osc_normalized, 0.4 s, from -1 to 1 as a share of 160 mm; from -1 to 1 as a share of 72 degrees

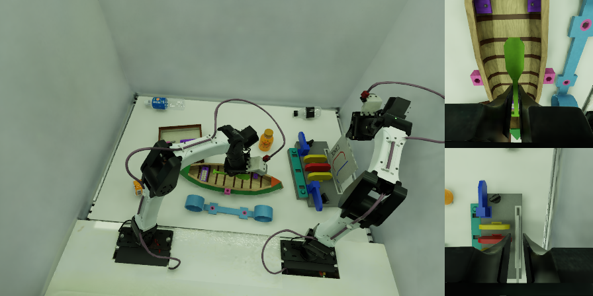R 395 -449 242, 69 7 -72, 9 -100 0, 18. L 259 -6 99, -3 -25 -97, -99 10 1, 7. Camera -195 21 944, 56 2 -83, 7 -100 2

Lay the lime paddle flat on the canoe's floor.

[0.000, 0.000, 0.000, 0.000, 0.000, 0.000, 0.58, 0.005, 0.001, -0.003, 0.002, 0.001, 0.002, 1.00]
